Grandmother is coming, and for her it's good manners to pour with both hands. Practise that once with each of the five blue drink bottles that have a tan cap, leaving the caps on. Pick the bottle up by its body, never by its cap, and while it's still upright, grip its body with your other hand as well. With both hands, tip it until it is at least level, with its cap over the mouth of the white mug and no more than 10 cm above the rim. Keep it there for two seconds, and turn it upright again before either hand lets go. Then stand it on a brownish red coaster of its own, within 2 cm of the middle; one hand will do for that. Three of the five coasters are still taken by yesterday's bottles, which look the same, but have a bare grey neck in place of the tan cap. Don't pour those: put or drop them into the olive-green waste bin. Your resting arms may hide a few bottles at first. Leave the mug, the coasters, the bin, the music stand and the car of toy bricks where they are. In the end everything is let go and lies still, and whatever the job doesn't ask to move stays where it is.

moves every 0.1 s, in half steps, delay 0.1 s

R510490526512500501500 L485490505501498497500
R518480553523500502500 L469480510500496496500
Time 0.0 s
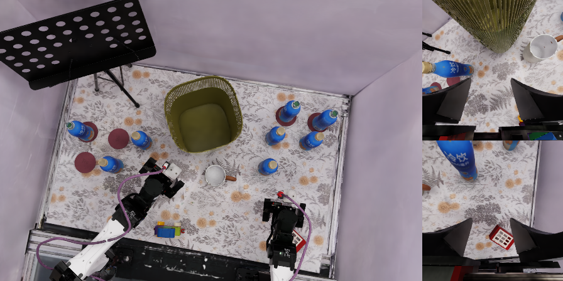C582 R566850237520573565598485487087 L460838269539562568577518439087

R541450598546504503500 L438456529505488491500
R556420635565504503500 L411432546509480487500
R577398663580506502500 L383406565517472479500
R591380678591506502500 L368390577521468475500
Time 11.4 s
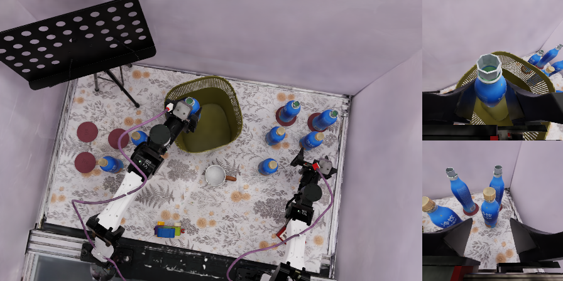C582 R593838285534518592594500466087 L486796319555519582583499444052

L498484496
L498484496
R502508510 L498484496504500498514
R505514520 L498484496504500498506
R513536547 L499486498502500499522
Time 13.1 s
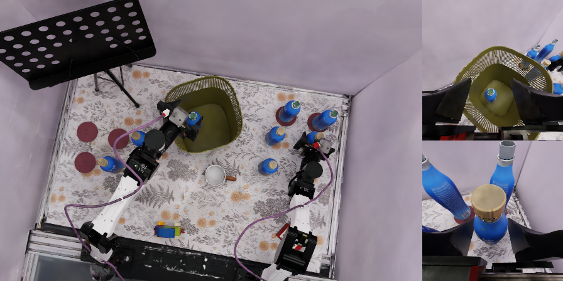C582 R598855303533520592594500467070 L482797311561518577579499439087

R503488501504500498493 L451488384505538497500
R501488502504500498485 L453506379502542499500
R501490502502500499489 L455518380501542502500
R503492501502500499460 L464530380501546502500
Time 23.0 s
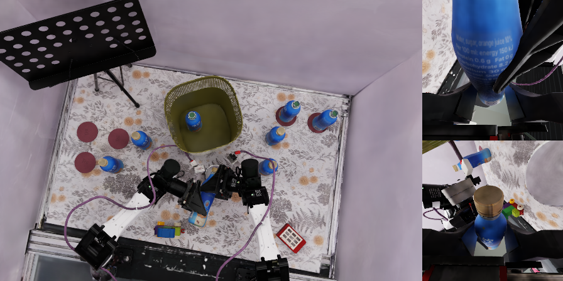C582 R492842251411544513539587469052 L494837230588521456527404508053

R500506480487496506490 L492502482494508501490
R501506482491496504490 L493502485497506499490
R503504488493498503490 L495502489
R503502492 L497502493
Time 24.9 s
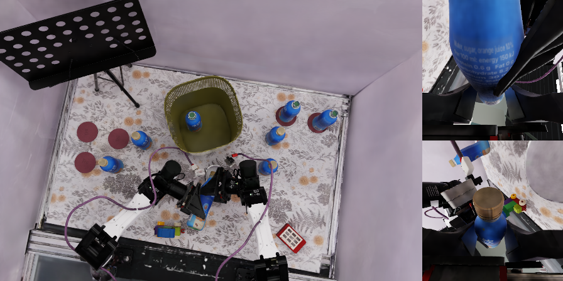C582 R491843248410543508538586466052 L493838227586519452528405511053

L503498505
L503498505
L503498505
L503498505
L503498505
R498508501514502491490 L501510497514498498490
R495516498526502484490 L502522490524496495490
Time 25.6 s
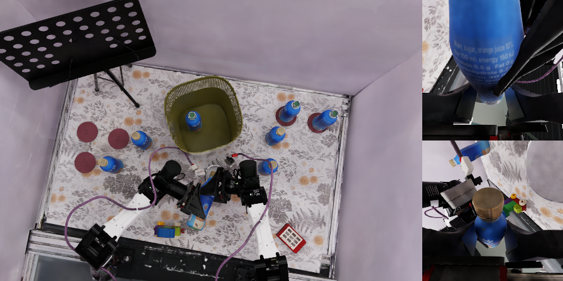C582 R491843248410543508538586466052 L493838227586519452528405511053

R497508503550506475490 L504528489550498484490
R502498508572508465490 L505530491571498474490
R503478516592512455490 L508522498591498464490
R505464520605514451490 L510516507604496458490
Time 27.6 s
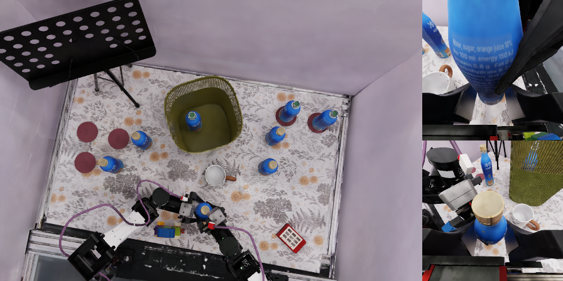C582 R490833237441525577580511559052 L496851229596515474476490403053

R499452516530506493523 L511452524512494483490
R502456519528510494513 L511452528512492483490
R519476502519512489512 L512452530512490483490
R535498486511514482500 L512452532512488483490
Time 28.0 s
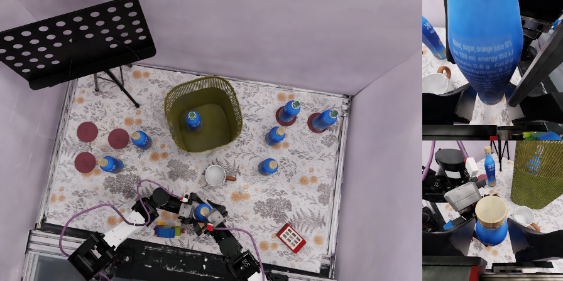C582 R489832236438523575578509562074 L496851228595514472473491404053

R554496460509512481500 L512452532512488483490
R570498441506510480500 L512454532510488484490
R580508443506508480513 L492462539507482492490
R584520452504504480512 L470472545503478501490
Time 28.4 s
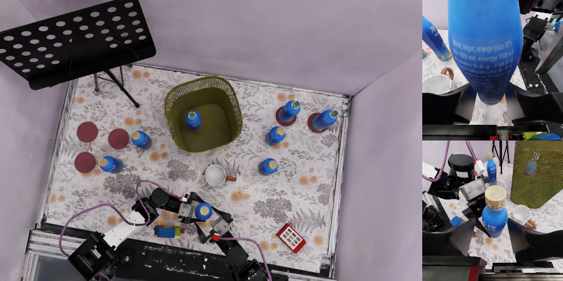C582 R494824226435519574576509565078 L497849231596512475476493403053

R612532490504512480509 L440450565504470505490
R639534524505520482500 L422422574509466505490
R663512566512530483500 L394408580510460508490
R669490589521534484500 L375408582512458512490
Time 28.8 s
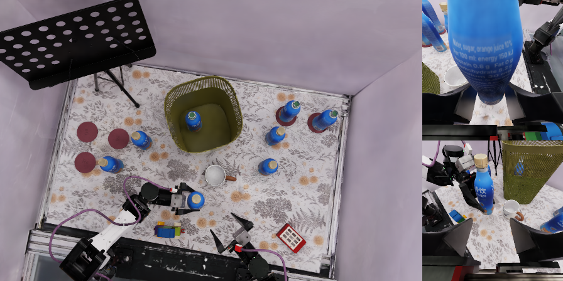C582 R515823227442516580581509557086 L487840243599514493494494400053

R673482603524538480500 L361422582508454516490
R676472613527540477500 L356438580503452521490
R683472618526546475500 L359452581498452521490
R694470624527554472500 L362460584497452521490
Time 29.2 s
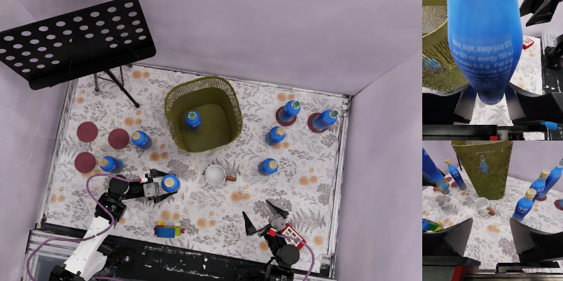C582 R543825241460517590592510538086 L464824259596518522522501403052

R699476626524560471500 L362460588496450520490
R705482628521564473500 L362456592498450519490
R688484640517566475500 L362448597502448514490
R674482648516568473500 L362444606508446512490
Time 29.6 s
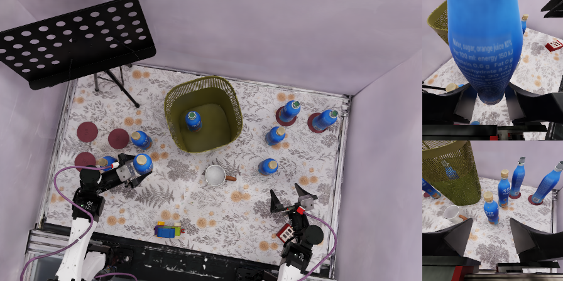C582 R565829256477518595597510522086 L444816274586523546547503412052

R661484657515572475500 L358454616513442509490
R655490660512576479500 L355460624519440507490
R643502661508578483500 L350502622517436503490
R636512660502578486500 L345532622518432501490
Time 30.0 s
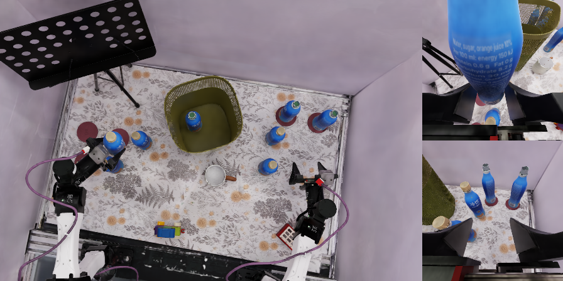C582 R588834282502520598600508497086 L418809293563523574574510433052

R620510645501572484500 L343544612525428497490
R606508629500568485500 L342550602531424495490
R581500595501554484500 L343560579539422493490
R560494567501544484500 L343554566548420493490
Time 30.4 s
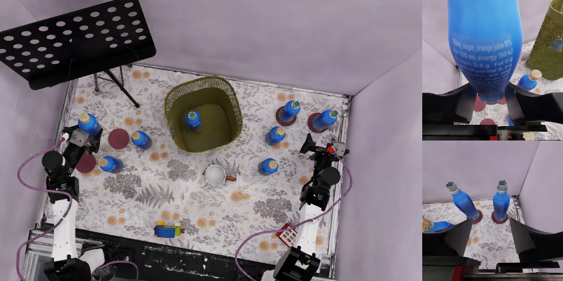C582 R600836302520520596597507478086 L398819306537520591591511460052

R536502525500534485500 L353560544553422495490
R521506502498528486500 L362562531556424496490
R514508496498524486500 L391574517552434498490
R511508495498524486500 L416582510546444499490
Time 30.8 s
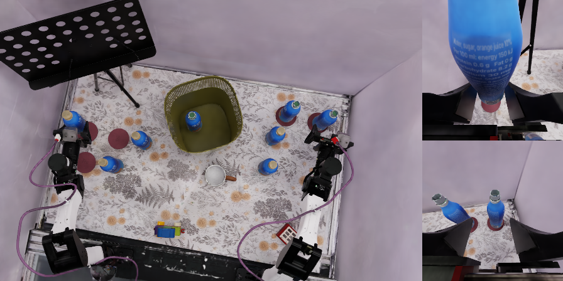C582 R604836307526519595596506472086 L378841313503511599599511495052

R512508497498524486500 L452580505535464499490
R512508497498524486500 L480576500524482500490
R512504497498524486500 L506554493512496492490
R512504497498524486500 L520542486501504484490
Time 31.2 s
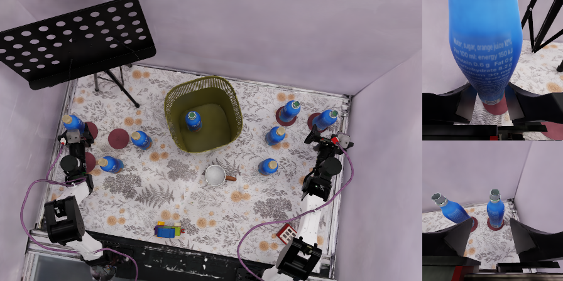C582 R604837307527519594596506472086 L370868314487511598599508512052

R514504496498522486500 L519502489506502484490
R522498494499522487500 L514480496511500486490
R532494492499522489500 L511478495511500490490
R535494490501520493500 L509478496509500496490
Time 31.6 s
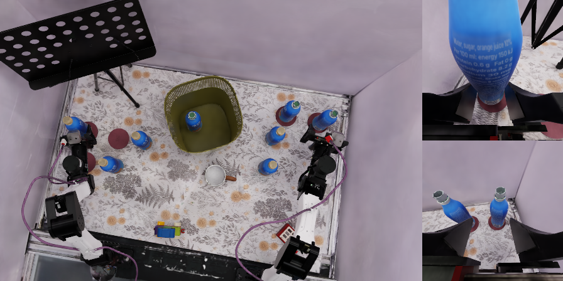C582 R602838307529519594595502470086 L371870314487513598599500513052

R529496491500516496500 L509478496509500500490
R521498493499512498500 L507478497510500502490
R515502493499508498500 L507478497510500502490
R509502496 L507478497510500502490
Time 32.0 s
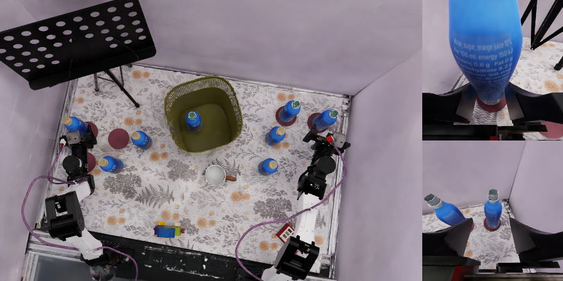C582 R605837307536518592593500464086 L372870314487513598599499513052

R504502498 L506478495510500502490
L505480496508500503490
L503480497507500501490
L501480502507500501490
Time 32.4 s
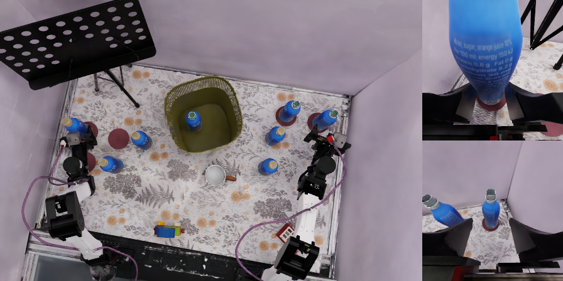C582 R606837306537518591593499463086 L372870313487512598599499513052

L501480502
L501484502
L501490502
L502492499
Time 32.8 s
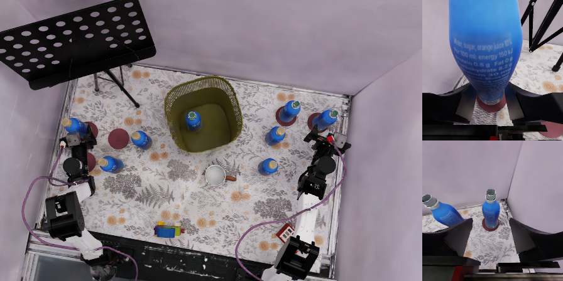C582 R606837306537518591593499463086 L372868313487509599599499513052

L502496499
hold
hold
hold
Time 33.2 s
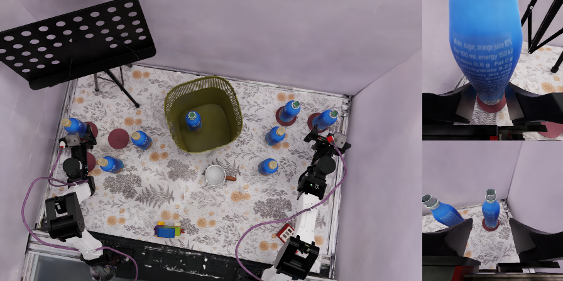C582 R606837306537518591593499463086 L372867313487508599599499513052

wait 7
R504508509 L498512505
R507516519 L498522510
R517540547 L497546508496500500490
R526556576 L499570507493500499490
R535556594 L500572504490500498490
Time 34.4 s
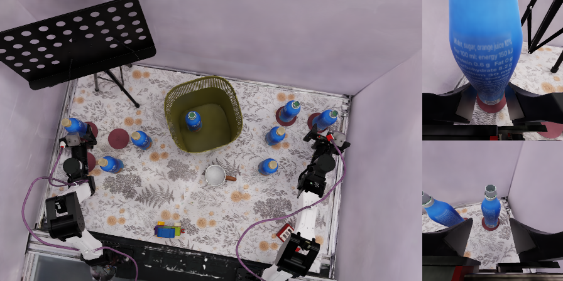C582 R607845310537521591593499463086 L372869313487509599599499513052

R536550596506500499500 L499562503488500499490
R528524575508500498500 L499538503491500500490
R521504559510500498500 L499538503490500498490
R511484534510500498495 L499538503490500498490
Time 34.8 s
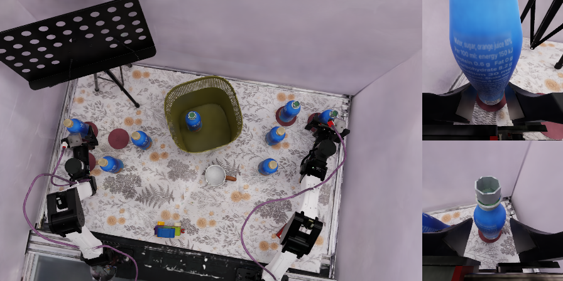C582 R612857322537522590593499463086 L372872313487509599599499513053

R506472522508500498495 L499538503490500498490
R502472514508500498489 L499538503490500498490
R502472514508500498493 L499538503490500498490
R502472514508500498489 L499520503493500499514
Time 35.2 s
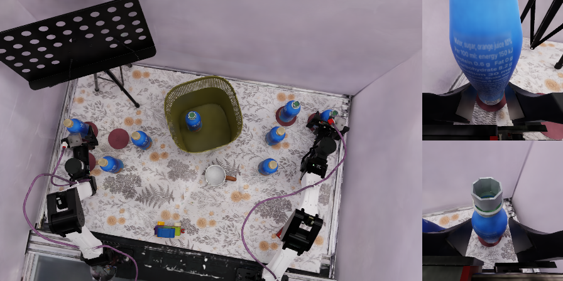C582 R613857323537521591593499463076 L372872313487509599599499513053

R502472514508500498493 L500502500493500499506
R503476512505500497489 L500500500495500498522
R502488508504500498493 L500506500493500499513
R500498504500500500484 L500512496493500499525
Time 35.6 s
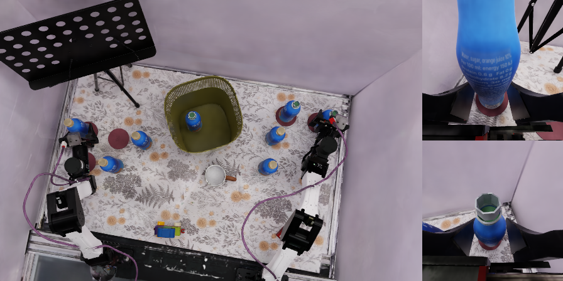C582 R613852325537517591593499463064 L372869315487505599599500513073

R498504501500500500488 L500516496490500498514
R498504501498500501460 L504530472480500496510
R500504500498500501460 L509542452472500493500
R498438496514500496460 L514520430471504494500
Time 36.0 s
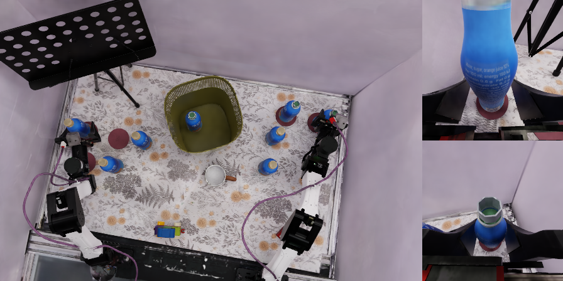C582 R613852325536517592593500463053 L372866315487502599599500513087

R499370494528502489460 L519506412468506493500
R500386496524502491460 L517504399466514494500
R501404497521502493460 L517512393466522494500
R499404498521500493490 L501548359456524492500
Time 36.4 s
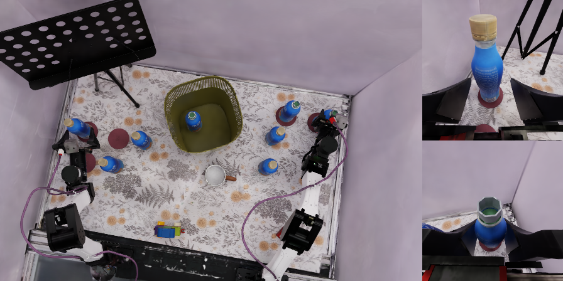C582 R613852325536517592593500463052 L374853305491501600600500509087

R499404498521500493490 L492582330448524487500
R501404497521502493490 L502602303440510484500
R501404497521502493490 L517604294437496483500
R501404497521502493490 L552608306439490482500
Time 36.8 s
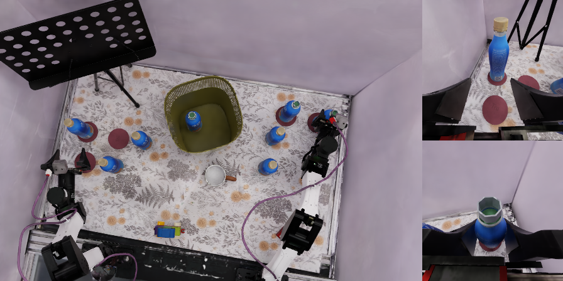C582 R613852325536517592593500463052 L369850281492510599600500508087

R501406497519502493490 L566616319438486480500
R480420490512494497490 L563622345441474481500
R461438483502488499490 L553626361440464484500
R442412474498484501490 L551598397454460486500
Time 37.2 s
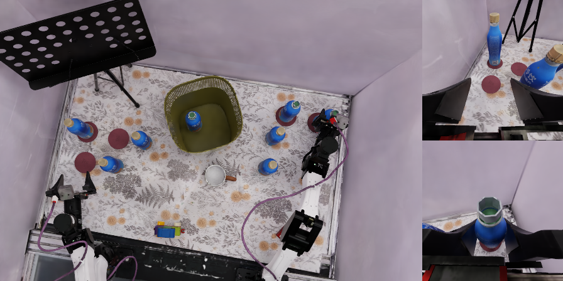C582 R612847324536515592593500464052 L380845262486510598599502514087

R426396473496480502490 L536570421465452487500
R409354469500476500490 L532558450475450485500
R397316464504472498490 L528544470484448485500
R390310458505472497490 L529530482493444485500
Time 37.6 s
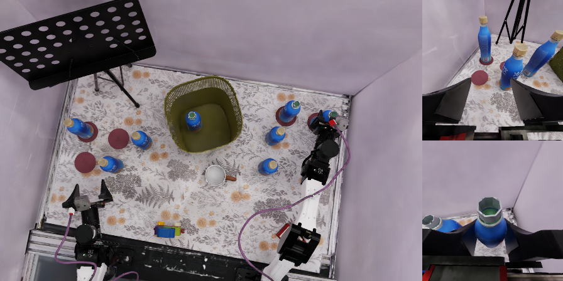C582 R604832320530516594595501470052 L392842257480509598598495521087

R389316456504474498490 L536522492500442487500
R392326462505478497490 L541530508501440493500
R391340464505482497490 L542532518505438497500
R384356468505482497490 L527534529504438505500
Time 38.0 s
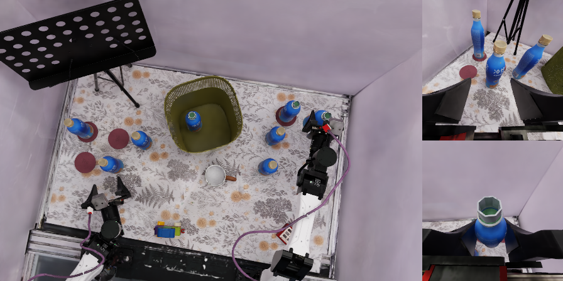C582 R587799313518510598598500482052 L408844259465510593592489536087

R376368471506484499490 L516532534504442509500
R365384481508484498490 L497530526499454512500
R359396486508484498490 L488528517493466514500
R353414493511484499490 L478536495484480518500
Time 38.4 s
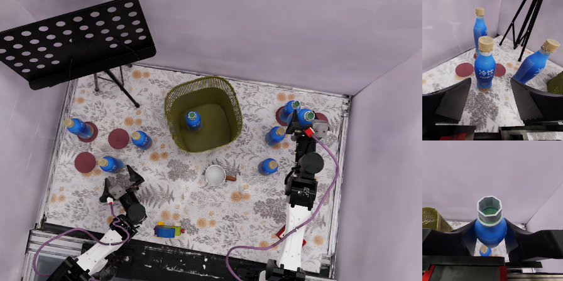C582 R565780311507505600600500493052 L414846267445506584582486555087

R352426496509486500490 L470546483478490523500
R349430497511486499490 L471548476476494524500
R344432497511486499490 L472548478474496525500
R343444509516484501490 L471552476472496526500
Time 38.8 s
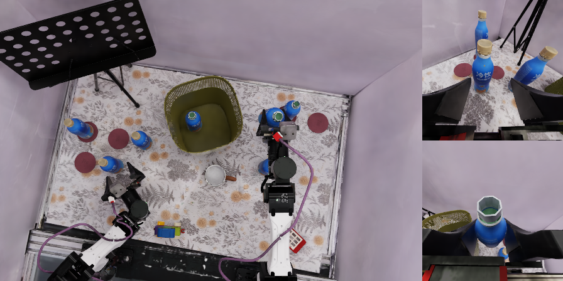C582 R538765307494498600600500506052 L414846268443506582581483557087

R342472525514484502490 L471552476472496526500
R350562552497480499490 L473552475472496526500
R355630573485476496490 L473552475472496526500
R386678582477478493490 L474550477472498526500
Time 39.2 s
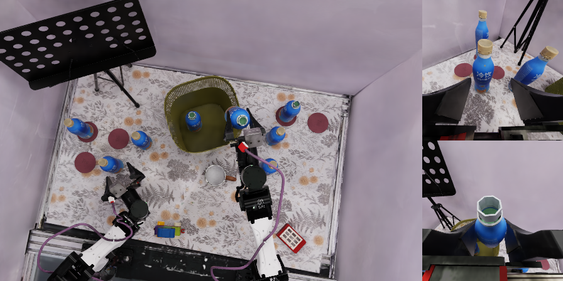C582 R513761306480491598598500520052 L413847267443506582581485557087

R412700585474480492490 L478544481475498523500
R443698581476484491490 L483532486480498518500
R464678574480486494490 L488522492484498514500
R478604552492492497490 L490514493489498510500
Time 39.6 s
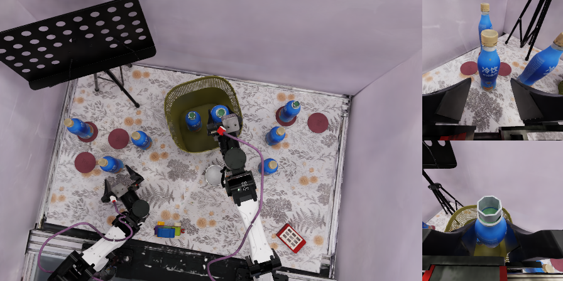C582 R503790315473510596596500527052 L411851265442508581581496558087

R487536535504496500490 L494508496494498505500
R491498524510498502490 L496502500
R494486520512500503490 L498498501
R496492520510500502490 L501496502
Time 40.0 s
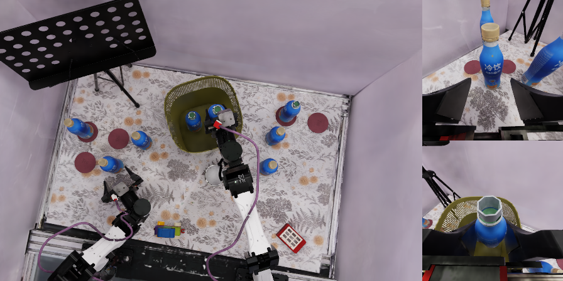C582 R502795317472512595596500529052 L410853265441510580581501559087

R498496519507500501490 L503494503
R498496519507500501490 L503494503
R498498521507500501490 L503494503
R498498519507500501490 L503494503
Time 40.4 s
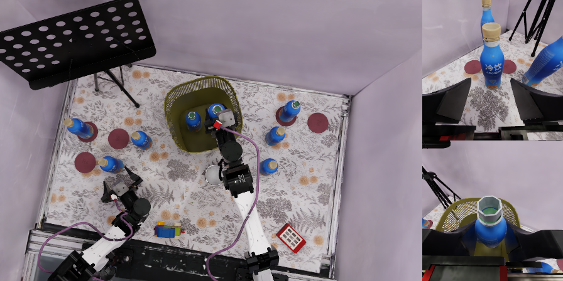C582 R502795317471510595596500529052 L410853265441510580581501559087

R497500517 L503494503
R496502511 L503494503
R498500505 L503494503
R500496500 L503494503
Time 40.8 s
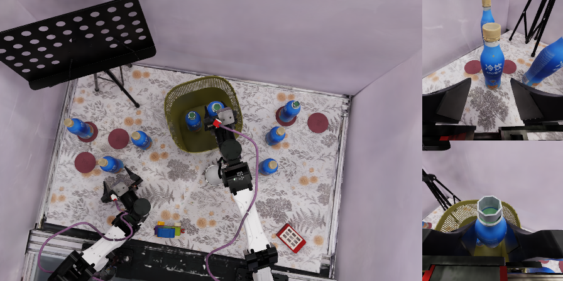C582 R501796319471509595596500529052 L410853265441510580581501559087

R502492499 L503494503
R501494497 L503494503
L503496501
hold
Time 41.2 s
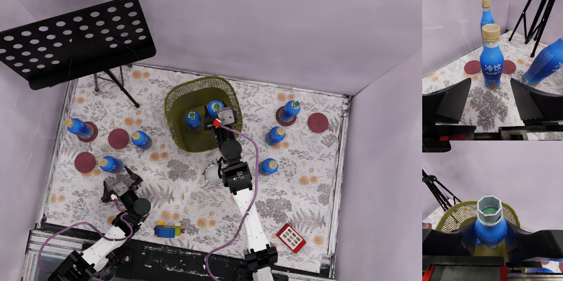C582 R501795319471508596596500529052 L410852265441509580581500559087

hold
hold
R499502498499500498514 L499504503
R499502498499500498506 L496508506
R500502500499500498522 L490526516
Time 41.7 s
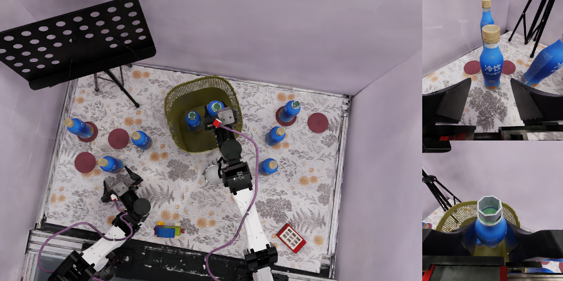C582 R501793319471506596596500529061 L411852265441509580581497559087

R502514499495500498512 L481546522
R504550498482500495525 L471572533495504504500
R502568499477500493514 L466588540495508504500
R500570500476500491510 L468584546497510503500
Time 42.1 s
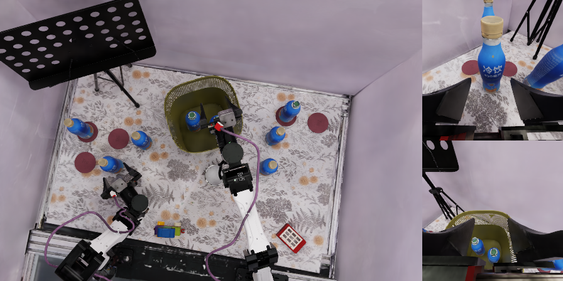C582 R501786320471497596596500529081 L407858269438509578578498562087

R499570498476500491500 L473570548502512499500
R504564489479498492500 L486544542505514497500
R509556481481496493500 L493526532507512497500
R515554460481492493500 L502510519505512497494
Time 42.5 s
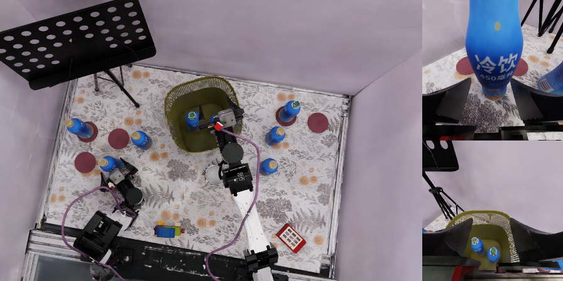C582 R501787319471498596596500529086 L402871275438510578578501562087

R520544447484490494500 L506500513504510498494
R527538421486488493500 L506498508502510499489
R531536404486486493500 L504502505499508503493
R529546385483482492500 L502504504497506503489
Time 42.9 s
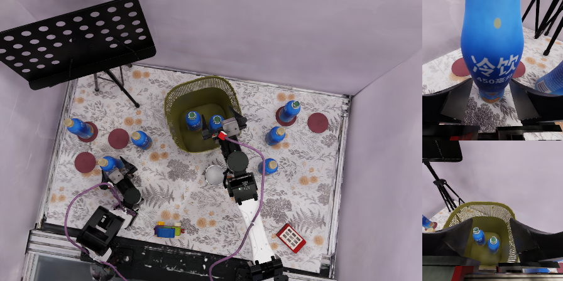C582 R505789308466502594594499534086 L402871276440508580580497560076

R527552377481480493500 L501506502497506503494
R527568373478480490500 L498508501495506503489
R525584374473480490500 L497506499496504502493
R524594375473478490500 L498506496496502502484
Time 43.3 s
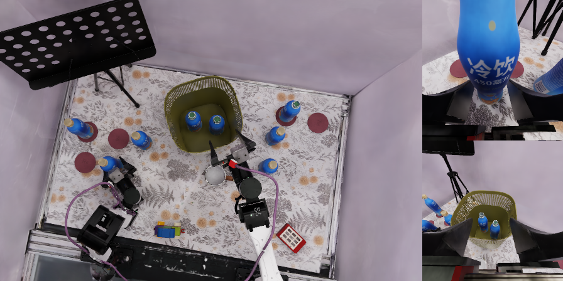C582 R510787287458503591591498542086 L402871277442508581581497559064

R522602375471478489500 L498504496496500502489
R521612374469478490500 L497504495498500501460
R517616375467478491500 L501504497498500501460
R515624374465478492500 L502446495504500505460
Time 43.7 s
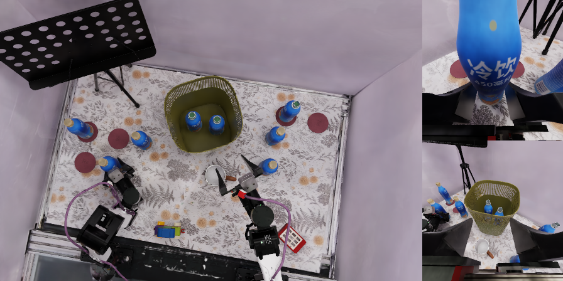C582 R513790269451505587587497549086 L402871277442508581581498559053

R515626376465480490500 L504390494508500507460
R505630378465482490500 L500396496508500507460
R497632378463482491500 L500412504515498500460
R493636391464492493500 L503454507514498498490
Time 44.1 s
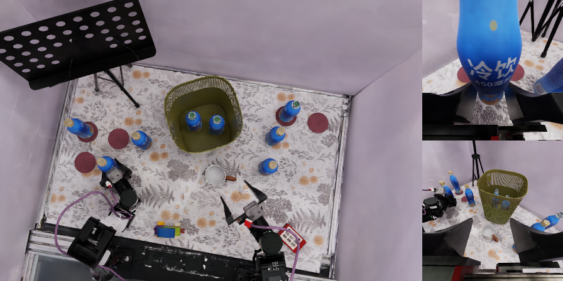C582 R516797246443507582582495557086 L401861276442506582582501558052

R495640403464502493500 L503482505506498499490
R483632426469508495500 L505478506509498496490
R475620446474514497500 L506470508515498493490
R463622473474518497500 L506468508516498492490
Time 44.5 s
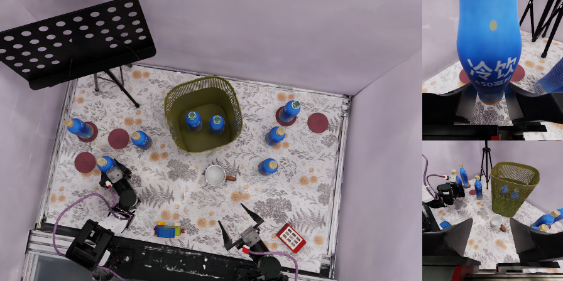C582 R512803229439505579579494561086 L401863276442508581582506557052

R455632492472520497500 L507466510518498492490
R455632508472520496500 L528478498510516493490
R459620512475520494500 L548492489502532495490
R471598513477518493500 L589498472494562496490
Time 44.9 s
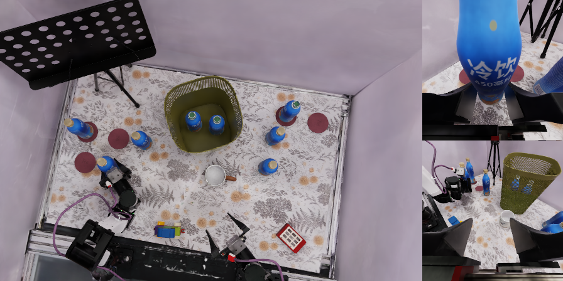C582 R502815224439509579579497561086 L403862275446507584584506554052

R476590511478512490500 L622496463491584495490
R492572510481510491500 L654488453490606493490
R499560507482506491500 L676486443489618494490
R503556505482506491500 L693462441496626491490
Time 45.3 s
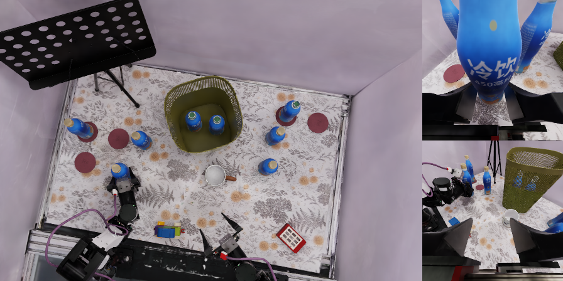C582 R499817225440509580580498560086 L421861268487513598599505513052

R503560505482504491500 L704440441502630490490
R503560505482504491500 L695440441504628489490
R502560504482504491500 L684446435505628491490
R502562504480504490500 L680440428509628491490
